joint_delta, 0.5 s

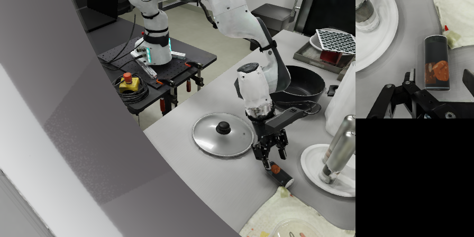R joints -13 57 2 -91 41 184 143, 761 -219 55, 57 -14 -81, -28 -96 -3, 68. Camera 891 -884 783, -49 57 -67, 76 65 0

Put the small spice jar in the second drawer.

R482552520551492515487499
